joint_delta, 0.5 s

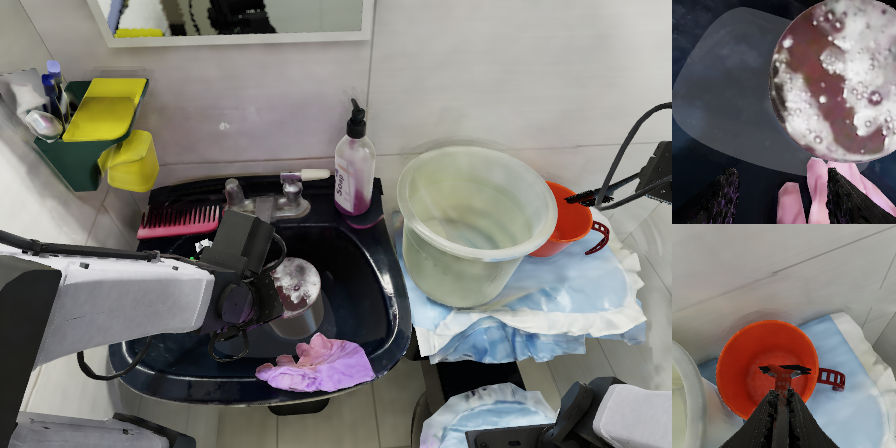R joints -40 70 47 -19 -20 -6, 306 -413 279, 75 -19 -63, -36 -92 -15, 7. L joints -22 81 23 -10 -6 -40, 238 150 89, 38 -5 -92, 28 -94 17, 45. Camera -52 52 667, 61 -6 -79, -8 -100 1

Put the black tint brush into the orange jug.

R509496493450470509493 L488582534559410379501
